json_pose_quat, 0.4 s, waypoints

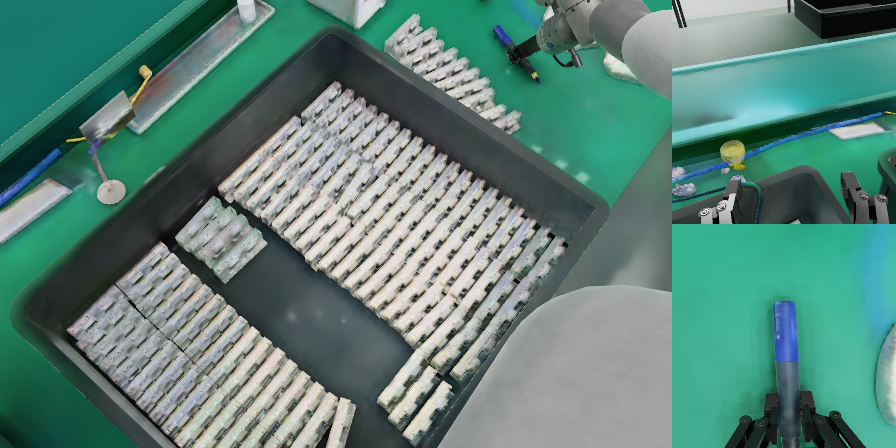R 363 -757 16, 37 -32 -87, -41 -90 15, 16. L 470 327 352, 93 -27 -24, -27 -96 1, 72. Camera 139 58 907, 27 -35 -90, -79 -62 0
{"right": {"position": [0.363, -0.757, 0.016], "rotation": [0.125, 0.949, -0.190, 0.219], "gripper": 0.016}, "left": {"position": [0.470, 0.327, 0.352], "rotation": [0.091, 0.779, -0.104, 0.611], "gripper": 0.072}}

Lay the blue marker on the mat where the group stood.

{"right": {"position": [0.340, -0.742, 0.068], "rotation": [0.121, 0.951, -0.175, 0.222], "gripper": 0.000}}
